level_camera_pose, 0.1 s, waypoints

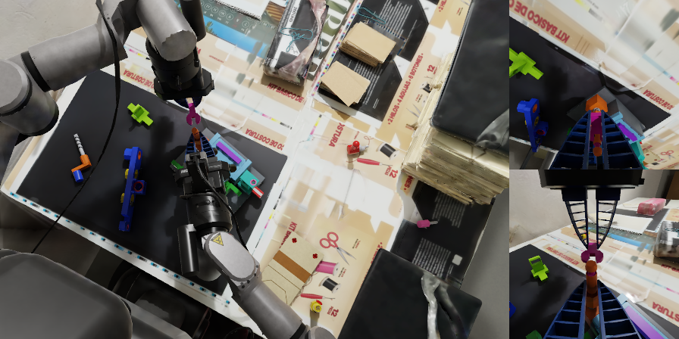R -134 881 267, -20 26 95, 98 1 20, 14. L -146 851 340, 2 99 -14, 99 0 16, 13. Camera 971, 0 98 22, 100 0 0
R467720317480526595598501520014 L464713335502599486599500516013

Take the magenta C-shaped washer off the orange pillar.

R467720317480525595598501520026 L463713336503599487598500521000
